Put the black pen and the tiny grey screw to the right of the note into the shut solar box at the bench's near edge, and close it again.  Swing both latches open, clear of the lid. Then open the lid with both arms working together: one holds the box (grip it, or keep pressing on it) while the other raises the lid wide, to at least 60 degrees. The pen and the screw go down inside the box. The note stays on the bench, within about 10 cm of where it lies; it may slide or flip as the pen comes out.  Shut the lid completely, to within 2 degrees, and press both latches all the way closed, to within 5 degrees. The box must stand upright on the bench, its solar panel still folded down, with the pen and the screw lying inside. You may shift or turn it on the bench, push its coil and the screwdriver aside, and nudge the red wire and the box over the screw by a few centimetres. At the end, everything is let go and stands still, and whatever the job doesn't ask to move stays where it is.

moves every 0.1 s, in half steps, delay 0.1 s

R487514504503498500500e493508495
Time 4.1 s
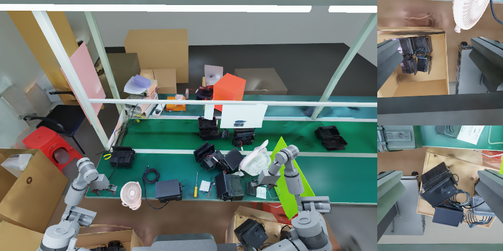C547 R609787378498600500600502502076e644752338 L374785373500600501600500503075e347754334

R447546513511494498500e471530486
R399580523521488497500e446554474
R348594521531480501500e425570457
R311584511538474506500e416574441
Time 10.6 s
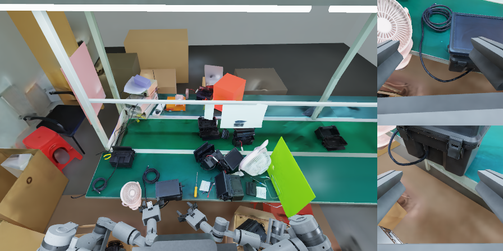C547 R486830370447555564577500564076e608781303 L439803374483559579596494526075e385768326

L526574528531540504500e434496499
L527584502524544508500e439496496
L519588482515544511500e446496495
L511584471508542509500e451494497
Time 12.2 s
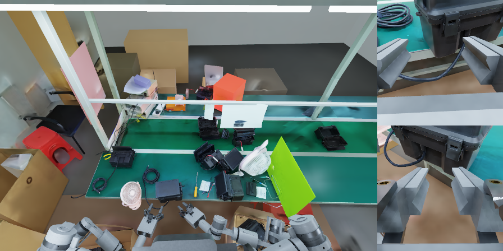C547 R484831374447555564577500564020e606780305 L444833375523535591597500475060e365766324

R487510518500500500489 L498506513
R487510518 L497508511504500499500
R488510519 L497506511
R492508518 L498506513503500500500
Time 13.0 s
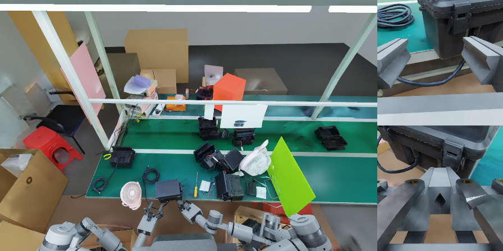C547 R480835381447555564577500564000e601779310 L443836379524532592597500475060e366766324

R496502517 L498504515
R498506515 L498502510
R498508515
R500504508 L498500507
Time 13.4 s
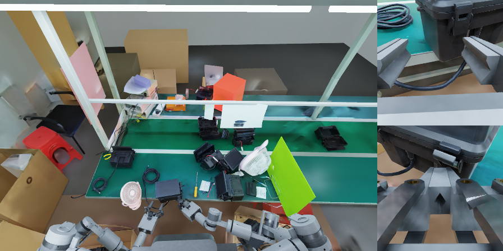C547 R480836385447556564577500564000e600779312 L444837381524532592597500474060e366766325

L497500514
R500498489 L498500515
R502498479 L498500518
R501498475 L498502515
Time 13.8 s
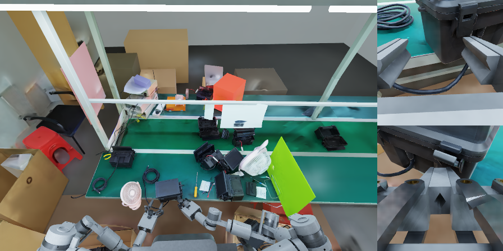C547 R480836384447555564577500564000e600779312 L443837383525532591597500474060e366765326

R502498473 L498504513
R502498476 L498504510
R502498476 L500502506
R501498475
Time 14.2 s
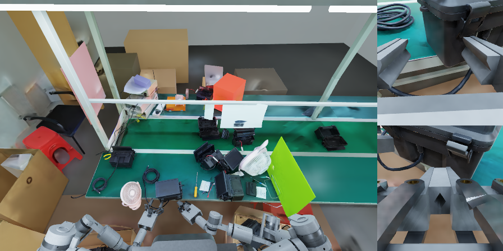C547 R480836379447555564577500564000e601780309 L443838386525532591597500474061e366765327

R499490484 L502502490
R496482496 L505504479
R493480498 L514506479
R494482497 L519508482
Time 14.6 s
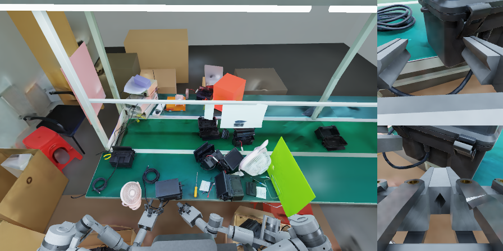C547 R480833376447555564577500564000e601780307 L443837385524531592597500475061e366765327

R496486498 L516506488
R497486500 L516504496
R496484498 L517504501
R496488498 L514504501
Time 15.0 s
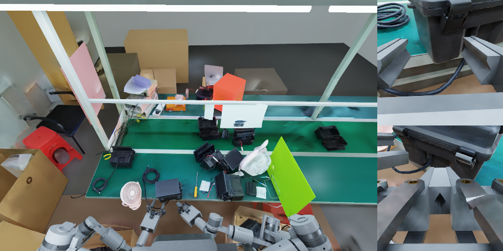C547 R479830376447555564577500564000e600780307 L447838383524531592597500475061e370767325

R496488501 L515504502
R496486501 L515504502
R496486501 L515504502
R499492501 L510502502
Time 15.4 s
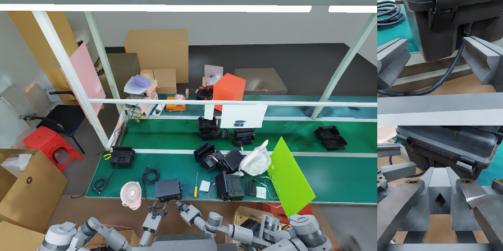C547 R478827376447555564577500564000e600780308 L450840383524531592597500475061e373767325

R499494501 L504502504
R497494503 L501502510
R497496503 L502500511
R497494503 L501500510
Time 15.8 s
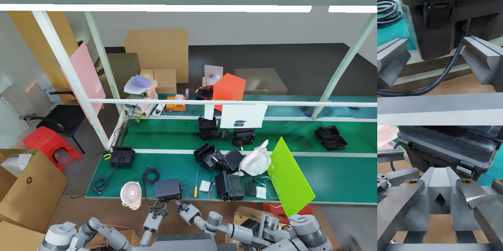C547 R478826376447555564577500564000e599779309 L451841384524532592597500474061e374768325

R499494501 L500500508
R499496501 L501500507
R499496501 L501500507
L501500507
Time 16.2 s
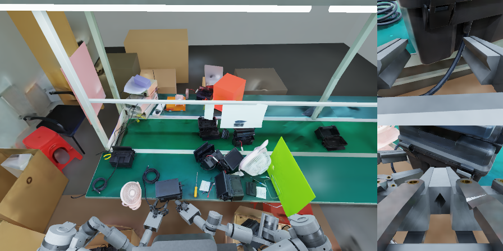C547 R477825377447555564577500564000e599779309 L451841385524532592597500474061e374767325

R499498501 L501500504
R499498501 L500500503
R499496501 L498500504
R500496503 L500500506
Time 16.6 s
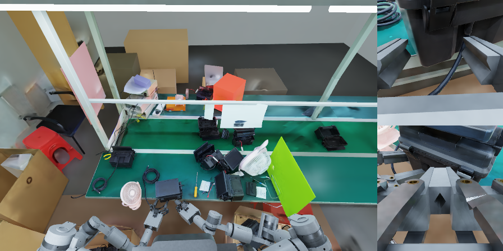C547 R477824377447555564577500564000e598779310 L451841386524532592597500474061e374767326

R498496504 L500500506
hold
R499498501 L498500504
R499496501 L500500506
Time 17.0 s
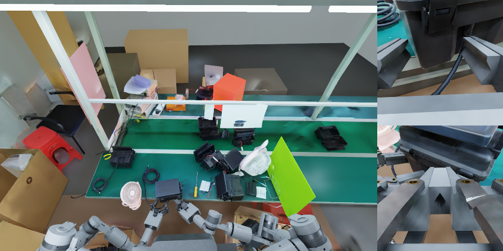C547 R477823377447555564577500564000e598779310 L452841387525532592597500474061e374767326

R499496501 L501500504
R497496503 L500500506
R498498504 L500500506
R499498501 L498500504
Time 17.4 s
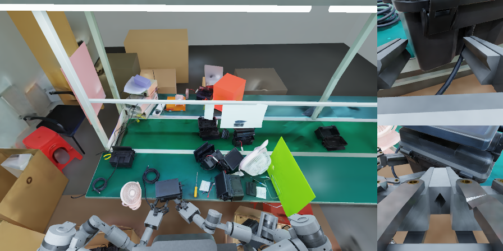C547 R476823378447555564577500564000e598779311 L452841388525532592597500474061e374767327

L499500501500500500485
L499500501500500500485
L500500500500500500489
L501500499500500500493
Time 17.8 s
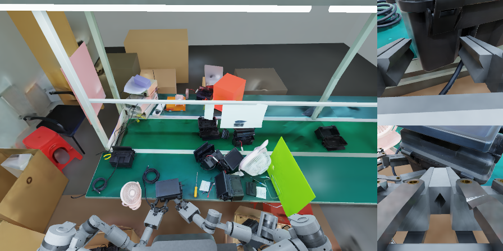C547 R476822378447555564577500564000e597779311 L451841389524532592597500474054e374766327

L500500500500500500493
L500500500500500500493
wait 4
R500498511
R498496524
R498494524
R499496523
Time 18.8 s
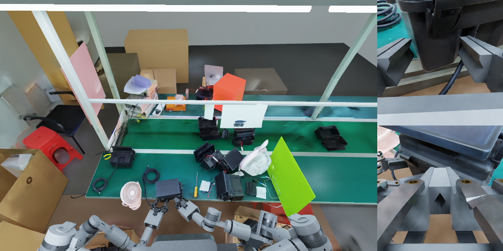C547 R475821380447555564577500564000e597778313 L451841389524532592597500474054e374766327

R498496524
R498496521
R498492513497500500500
R500488506494500500500
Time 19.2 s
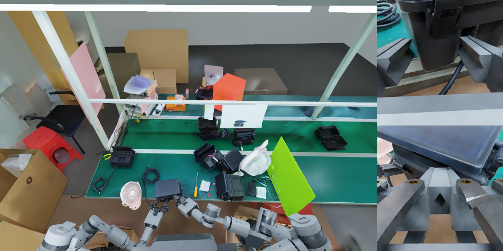C547 R474820384446556563577501564000e596777316 L451841389524532592597500474054e374766327

R500484506494500500500
R500484506496500498500
R500482508493500498500
R500478511492500500500
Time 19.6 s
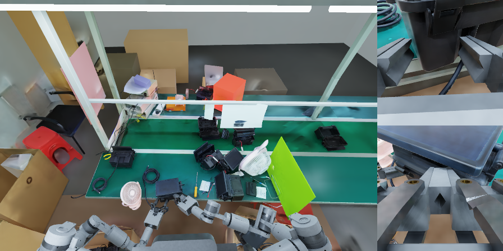C547 R474818385447559560577503564000e595776320 L451841389524532592597500474054e374766327

R499476514492500500500
R498476515493500498500
R497476514493500498500
R498478515492500500500
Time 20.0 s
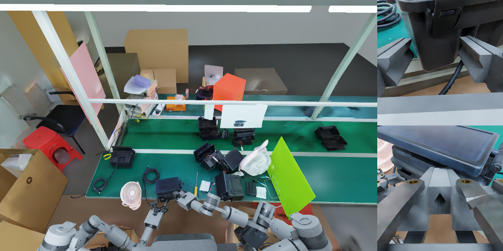C547 R474813388447563557576506564000e593773325 L451841389524532592597500474054e374766327

R498480515492500500500
R498480518492500500500
R498482521492500500500
R496482520493500498500
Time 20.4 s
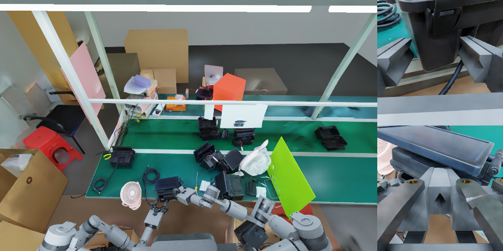C547 R474809391448567552576510564000e591770331 L451841389524532592597500474054e374766327

R496484520493500498500
R496484522492500500500
R496486522492500500500
R496486522492500500500
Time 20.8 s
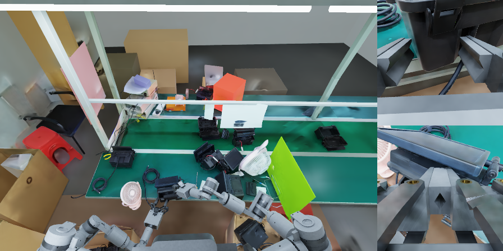C547 R473806396448571548576513563000e588766337 L451841389524532592597500474054e374766327

R498488524490500498500
R496490525490500498500
R495490524493502498500
R496490522493500498500
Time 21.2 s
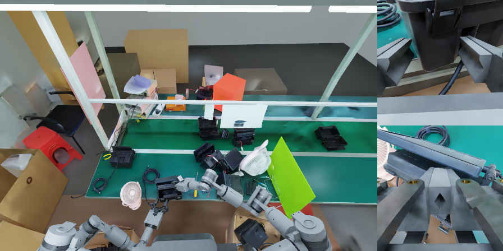C547 R472803401449574544577516562000e585761342 L451841389524532592597500474054e374766327

R498492524492500500500
R498494527492500500500
R496496528492500500500
R496496525492500500500e477488505
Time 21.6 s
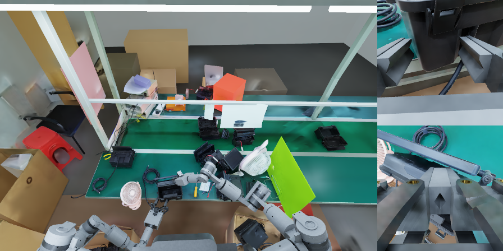C547 R472801407450577539577520561000e582757346 L451841389524532592597500474054e374766327

R495498524493500498500e474488502
R495500524492502500500
R496502525492500500500
R496504525492500500500
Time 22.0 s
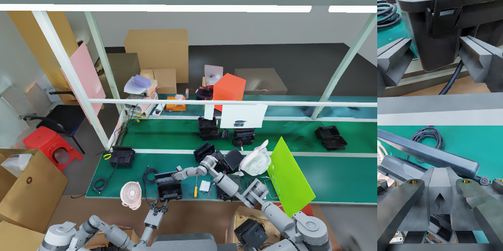C547 R471801414450579535577522559000e578753348 L451841389524532592597500474054e374766327

R498504524492502500500
R496506522e475490499
R496508522e476494495
R498508515
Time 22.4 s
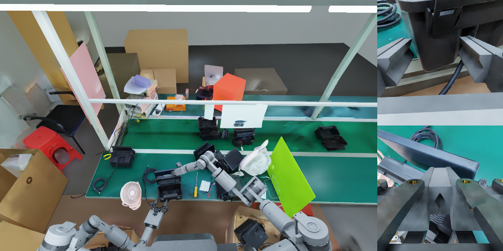C547 R470801420450581532578525558000e574750350 L451841389524532592597500474054e374766327

R500506508
R501506507
R501506507
R500492500e489500494
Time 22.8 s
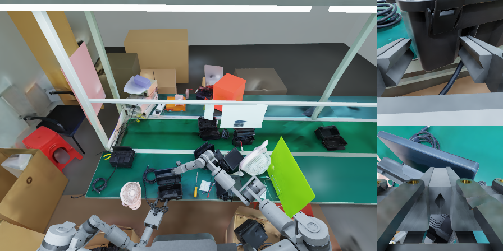C547 R470802422450581532578525558000e573749350 L451841389524532592597500474054e374766327

R502480493e488502492
R502478493
R502478493
R502476493500500500533
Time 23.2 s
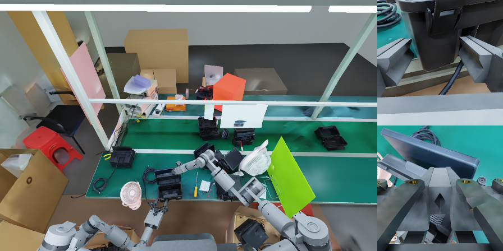C547 R471800420451582531578525558000e572749349 L451841389524532592597500474054e374766327

R500478494500500500533
R502478496500500500528
R503474494500500500509
R502480496e488500492
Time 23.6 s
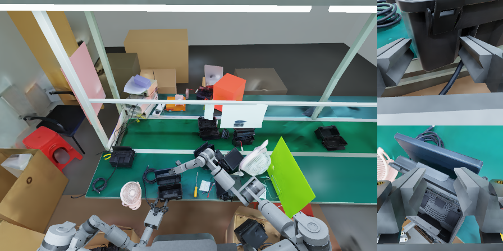C547 R470795418451582531577525558032e571749350 L451841389524532592597500474054e374766327

R500492500e486502491
hold
hold
hold
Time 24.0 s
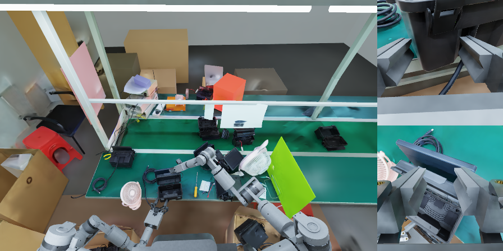C547 R471793419451581532578524558032e570749349 L451841389524532592597500474054e374766327

R511506498502496493500e499500499
R540516493506484480500e497502497
R573526490508474468500e497504494
R588530487507470461500e497504494
R585524486506474465500e497502494
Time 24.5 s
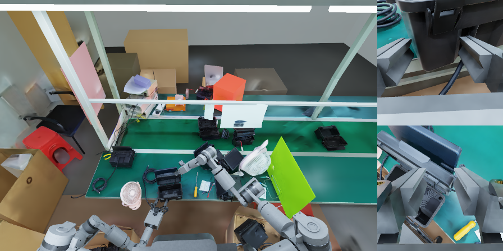C547 R482797417462588529571507570032e570749349 L451841389524532592597500474054e374766327

R556512490502484479500e499504496
R521506497499494493500e499500499
hold
hold
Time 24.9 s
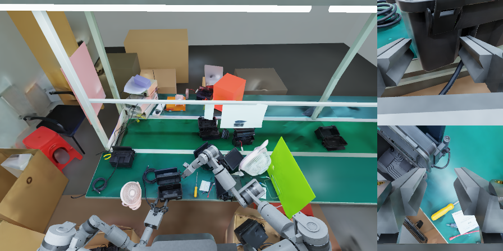C547 R491799416471592527563497577032e569749348 L451841389524532592597500474054e374766327

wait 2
R504504502500500497500e497500500
R517516506500496492500e497498500
R535532511501490486500e499498501
R552546515498484480500e497498500
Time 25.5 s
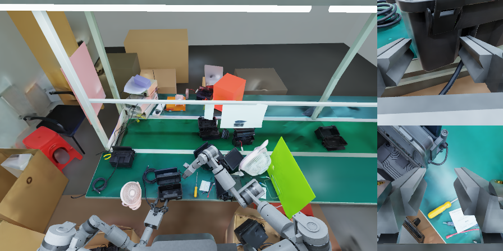C547 R494802416475593526561494579032e569749348 L451841389524532592597500474054e374766327

R565556514495480474500e496496501
R576564509495478472500e496496501
R583568502493474469500e497498500
R587568494487470468500e494494503
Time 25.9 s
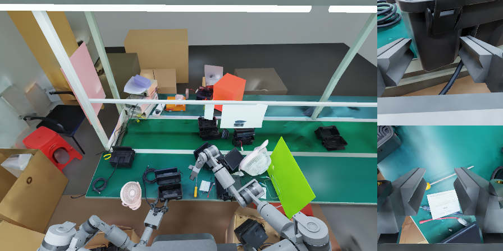C547 R509815419490597520545486588032e568748348 L451841389524532592597500474054e374766327

R590568485486468470500e496494501
R584560479484468471500e497496500
R579554473483470475500e494494503
R571546470482472478500e497498500
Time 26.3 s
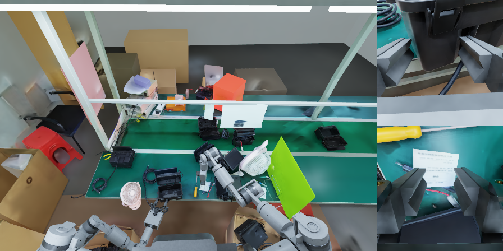C547 R528829415509599509518490598032e567747348 L451841389524532592597500474054e374766327

R558536474484476482500e496496501
R542524480488482487500e496496501
R525512488493490493500e499498501
R507504496e500500500
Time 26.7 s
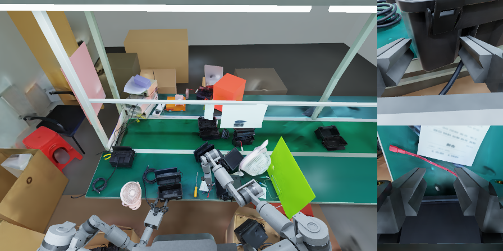C547 R539836410520598501501499600032e566747349 L451841389524532592597500474054e374766327

hold
hold
hold
hold
R507506499500500500489
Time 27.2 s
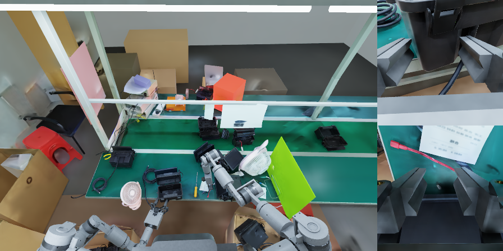C547 R540836409521598500500500600032e566747349 L451841389524532592597500474054e374766327

R514512498500500500489
R514514498500500500493
R514514498
R517514498
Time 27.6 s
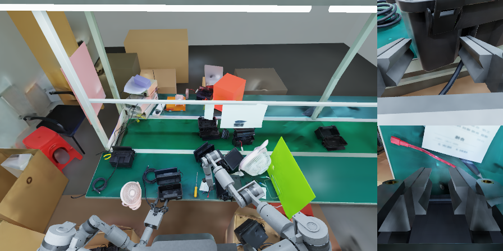C547 R542839408521598499500501600020e568748348 L451841389524532592597500474054e374766327

R516514496
R517512498
R518510499
R511506500
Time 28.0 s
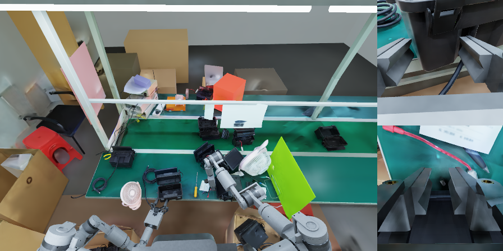C547 R545841408521598500500500600020e570751347 L451841389524532592597500474054e374766327

R511506500
R511506500
R513506499
R511504500
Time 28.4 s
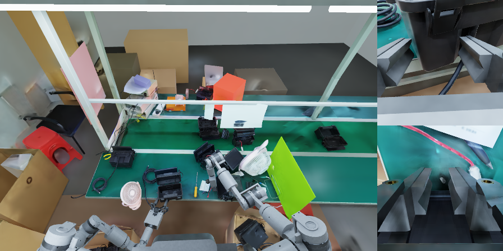C547 R547843408521598500500500600020e572752346 L451841389524532592597500474054e374766327

R511506500
R511506500
R510504499
R507504499
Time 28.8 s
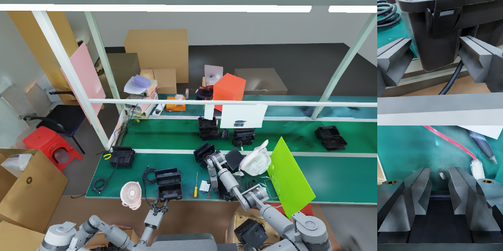C547 R550844408521598500500500600020e574753346 L451841389524532592597500474054e374766327

R506506500
R506506500
R506504500
R506504500
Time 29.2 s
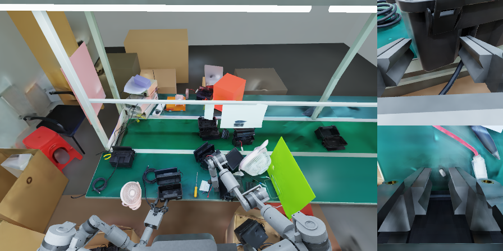C547 R551845408521598500500500600020e574754345 L451841389524532592597500474054e374766327

R504504499
hold
R500504500
R501504501
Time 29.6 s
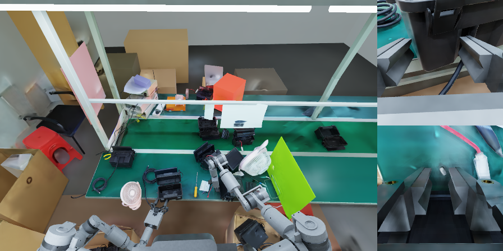C547 R552845408521598500500500600020e575754345 L451841389524532592597500474054e374766327

R501504501
R500504500
R500504500
R500506500
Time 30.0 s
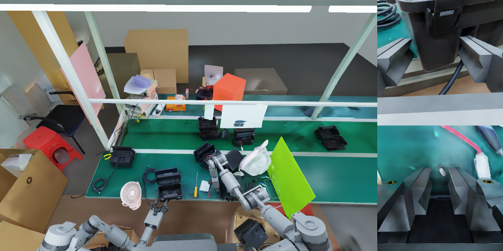C547 R552846408521598500500500600020e575754345 L451841389524532592597500474054e374766327

R500506500
R500504500
R500504500
hold
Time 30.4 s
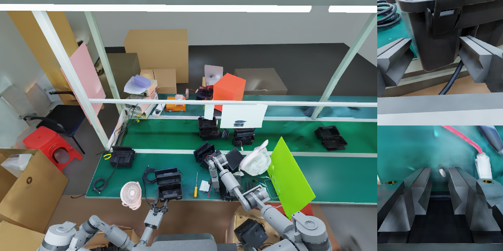C547 R552847408521598500500501600020e575754345 L451841389524532592597500474054e374766327

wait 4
R503494503
R505484506
R504492504
R501504501
R500506500
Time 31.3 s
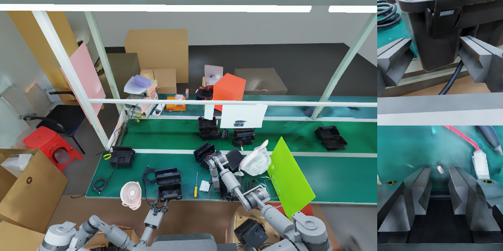C547 R553846409521598500500500600020e575754346 L451841389524532592597500474054e374766327

R500506500
R500504500
hold
R500500500501500501486
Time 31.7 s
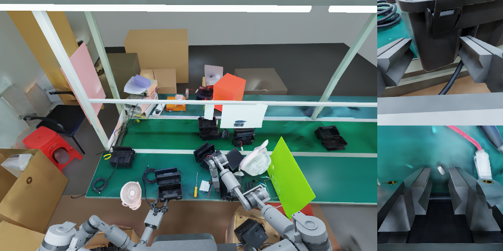C547 R553847409521598500500501600020e575754346 L451841389524532592597500474054e374766327

R499500501501500501486
R500502500500500500492
hold
hold
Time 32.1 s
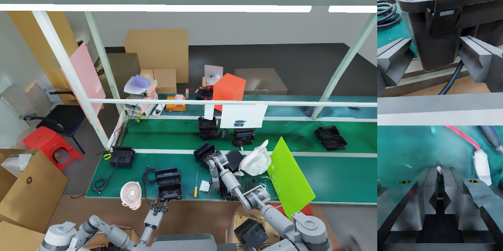C547 R553847409521598500499500600006e576754345 L451841389524532592597500474054e374766327

hold
R496488501
R493476501
R494476500
R487478501
R482480501500500500507
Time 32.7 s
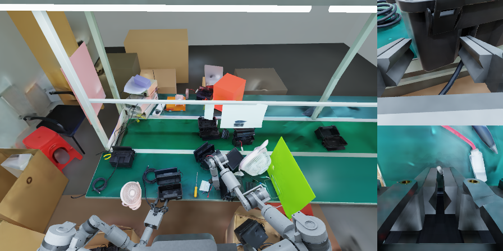C547 R552843409521598500500500600006e575754346 L451841389524532592597500474054e374766327

R482480501
R479480501
R480482499
R480480502
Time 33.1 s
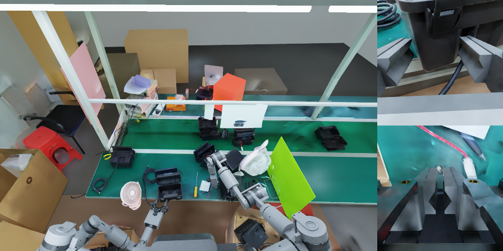C547 R548839410521598500500500600006e573752347 L451841389524532592597500474054e374766327

R482480501
R482478501
R484478501
R487476501
